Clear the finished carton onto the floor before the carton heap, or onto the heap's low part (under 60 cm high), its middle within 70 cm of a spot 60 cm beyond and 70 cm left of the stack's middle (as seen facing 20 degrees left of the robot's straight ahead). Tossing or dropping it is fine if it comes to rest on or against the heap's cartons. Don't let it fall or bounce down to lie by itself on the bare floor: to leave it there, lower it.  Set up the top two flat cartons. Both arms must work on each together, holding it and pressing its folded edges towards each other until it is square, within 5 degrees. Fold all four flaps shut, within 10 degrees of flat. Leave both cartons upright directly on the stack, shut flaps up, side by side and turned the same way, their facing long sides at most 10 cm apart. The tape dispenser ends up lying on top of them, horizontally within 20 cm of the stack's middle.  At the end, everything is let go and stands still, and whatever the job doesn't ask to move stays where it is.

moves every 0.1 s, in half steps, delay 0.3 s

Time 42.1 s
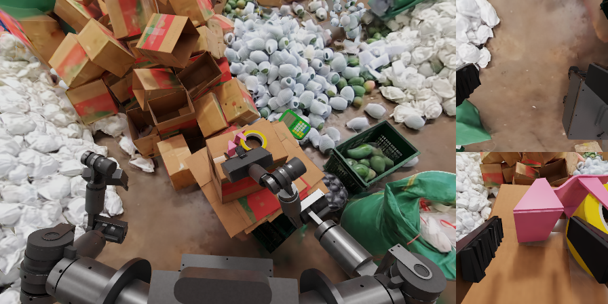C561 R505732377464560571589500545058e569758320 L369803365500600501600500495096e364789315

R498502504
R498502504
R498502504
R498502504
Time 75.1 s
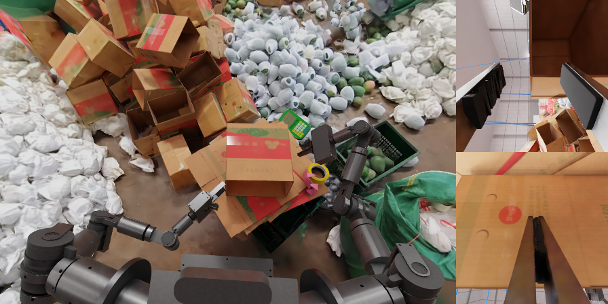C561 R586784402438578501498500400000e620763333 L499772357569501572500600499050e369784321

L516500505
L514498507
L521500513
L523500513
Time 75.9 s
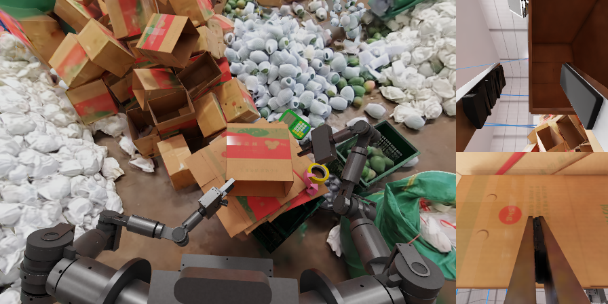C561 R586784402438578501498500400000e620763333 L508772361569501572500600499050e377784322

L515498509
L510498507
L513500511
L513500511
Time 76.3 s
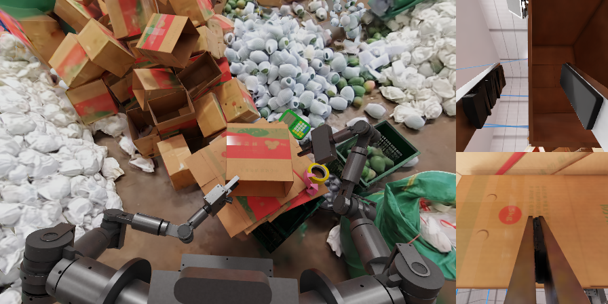C561 R586784402438578501498500400000e620763333 L513771364569501572500600499050e381783324

L511498509
L511498509
L511498509
L508500508
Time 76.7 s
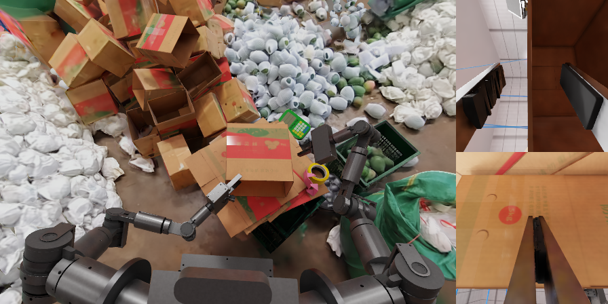C561 R586784402438578501498500400000e620763333 L515771366569501572500600499050e383782325

L506500506
L506498506
L506498506
L506500506
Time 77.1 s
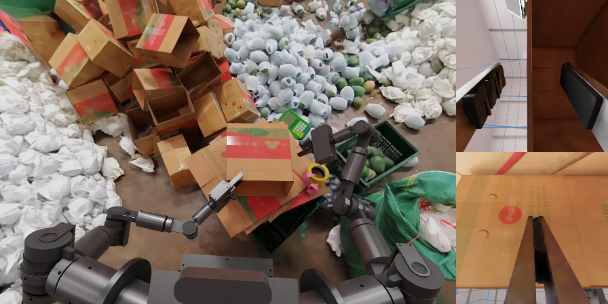C561 R586784402438578501498500400000e620763333 L517772368569501572500600499050e385781325

L504500506
L504498504
L504498504
L504500504
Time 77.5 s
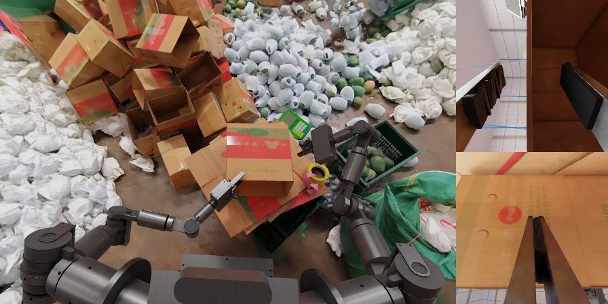C561 R586784402438578501498500400000e620763333 L518771369569501572500600499050e386781326

L504500504
L504500502
L502500502
L502498504
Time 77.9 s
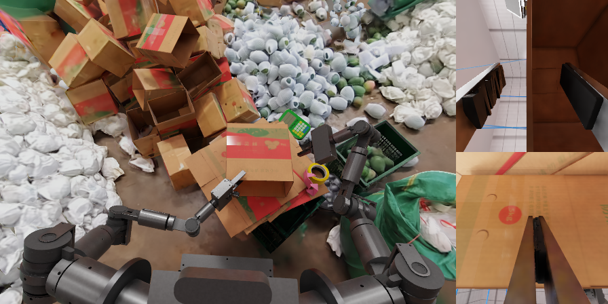C561 R586784402438578501498500400000e620763333 L519771370569501572500600499050e387781326

L504498504
L504500504
L504500504
L504498502
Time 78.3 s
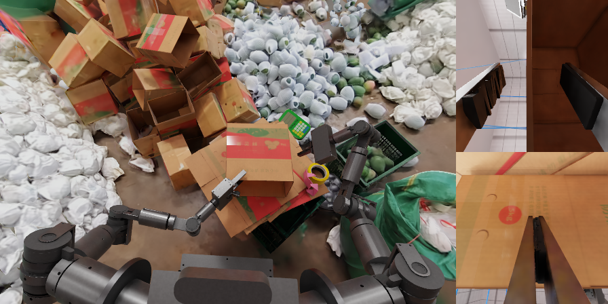C561 R586784402438578501498500400000e620763333 L520771370569501572500600499050e387780326

L502498502
hold
hold
hold
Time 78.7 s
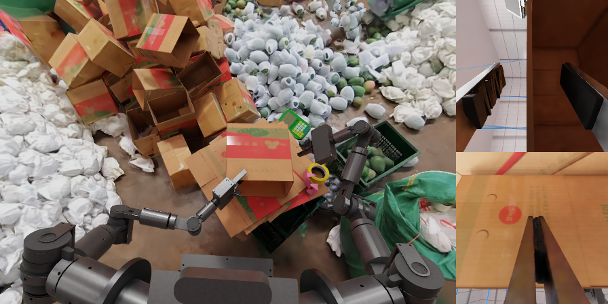C561 R586784402438578501498500400000e620763333 L521771371569501572500600499050e388780327

hold
L500500500500500500460
L500500500500500500460
L500500500500500500476
L500500500500500500487
hold
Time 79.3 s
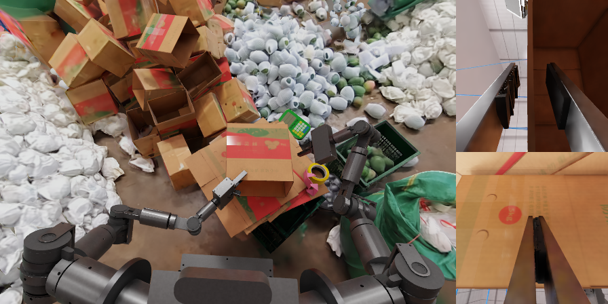C561 R586784402438578501498500400000e620763333 L521771371569501572500600499013e388780327

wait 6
L490466505
L480432507
L471430522
L466436536
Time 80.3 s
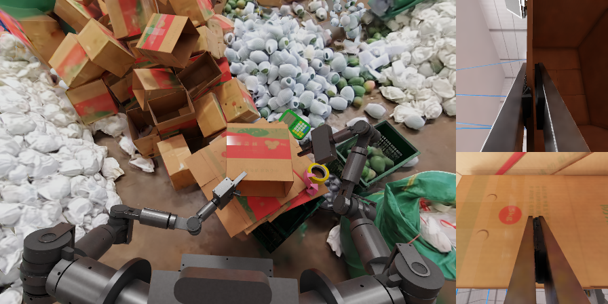C561 R586784402438578501498500400000e620763333 L520768371570501572500600499003e387779328

L462440544
L461442548
L461444550
L461444550
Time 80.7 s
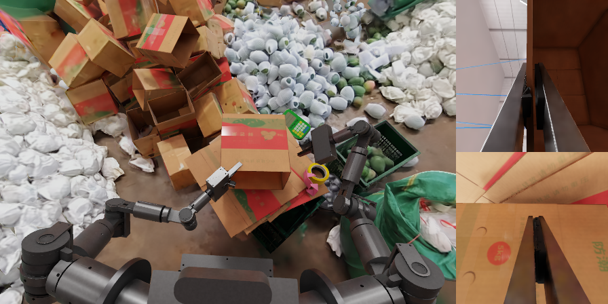C561 R586784402438578501498500400000e620763333 L513754378570501572500600499003e382774334

L475468527
L494492506
hold
hold
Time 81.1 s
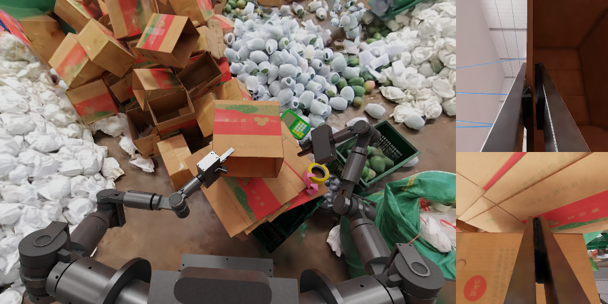C561 R586784402438578501498500400000e620763333 L505744387569501572500600499003e376769340

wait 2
L491498515498496498498e500500500
L465496558487484491498e496502498
L428496610473470477498e494504496
L390502648462460466498e490506495
L351516670456450458498e486508493
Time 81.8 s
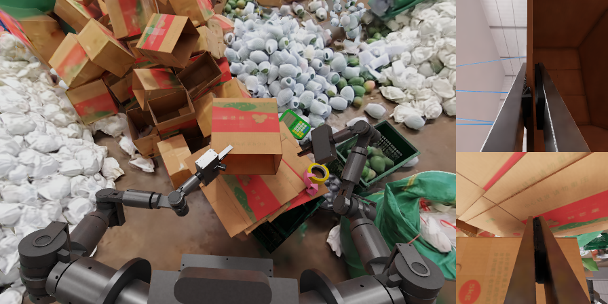C561 R586784402438578501498500400000e620763333 L502744393565502576503600495003e375769340

L315534674449440449498e488510493
L288558662445434441498e487510491
L275584634444432437498e485512489
L273606601446430435498e485514487
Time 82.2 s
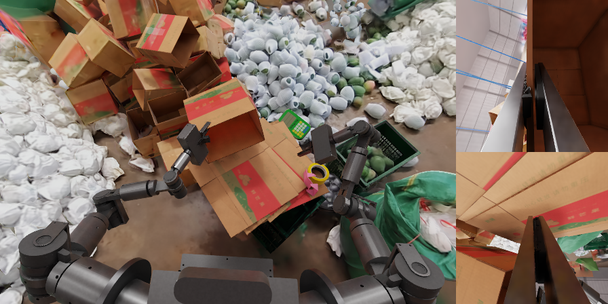C561 R586784402438578501498500400000e620763333 L469748430534515593542586470003e373770339

L285622564448432435498e487514487
L311628530452436436498e487514487
L346622504459442444498e491514488
L383606486468452456498e493512488
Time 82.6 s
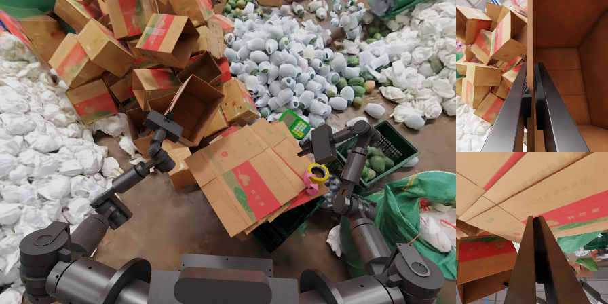C561 R586784402438578501498500400000e620763333 L414774453497552585594532484003e370774336

L421582482476464467498e496508492
L457546488485478481498e498504498
L486514495494492494498e500500500
hold
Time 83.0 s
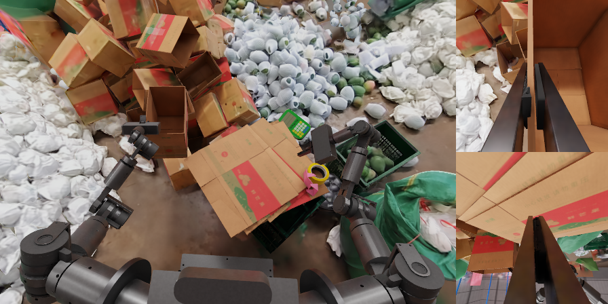C561 R586784402438578501498500400000e620763333 L392794451490571570599502512003e368776334

hold
hold
hold
L502508504e500502498
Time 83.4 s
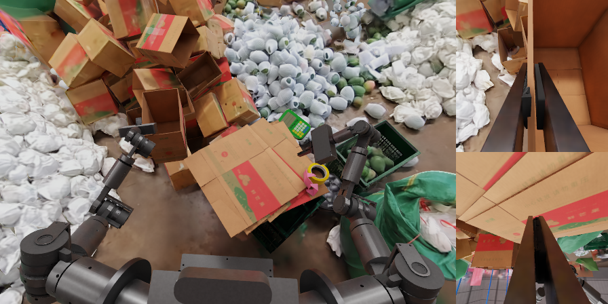C561 R586784402438578501498500400000e620763333 L390796451490573567599500515003e368776333

L505532516502502500498e502504496
L507562526502504500498e504506492
L508592530498506500498e506508492
L506614530498508500498e510508491
L503628524500510502498e509512487
L499640512498510502498e509512487
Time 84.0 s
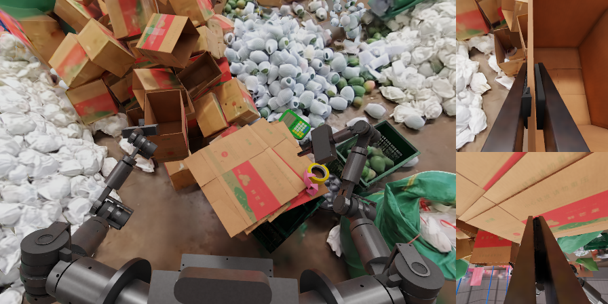C561 R586784402438578501498500400000e620763333 L392809456492573568599499512003e369777332

L492642500498508500498e509510487
L489634491498508500498e507510488
L487622481498508500498e507510490
L485602477498508500498e507508490
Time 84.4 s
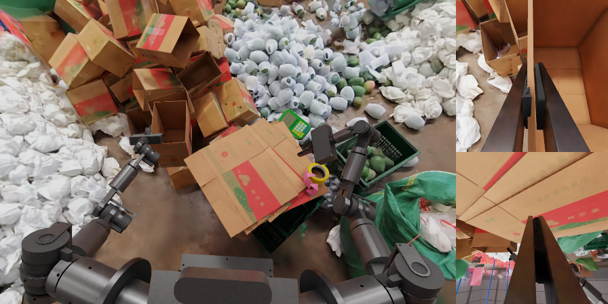C561 R586784402438578501498500400000e620763333 L392839460498572569600500504003e371779330

L487574479e506506492
L493542486500502500498e504504496
L498516494e500502496
L498504498
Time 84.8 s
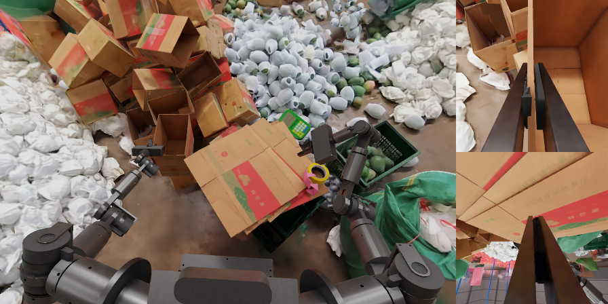C561 R586784402438578501498500400000e620763333 L389861456501573568600500498003e373781328

L500500498
hold
hold
hold
